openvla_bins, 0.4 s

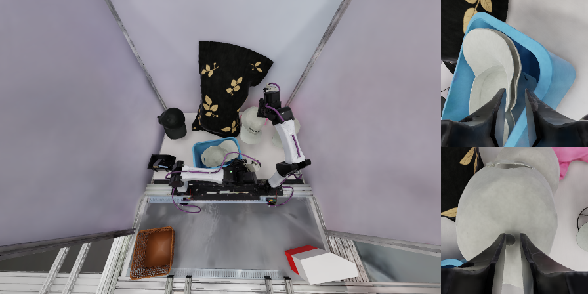R 248 -218 770, 3 -46 89, 100 7 0, 17. L 106 91 776, 30 -50 81, 54 79 29, 21. Camera 955, -3 -49 -87

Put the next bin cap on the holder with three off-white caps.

129 124 139 128 128 126 0 128 126 137 128 127 128 60
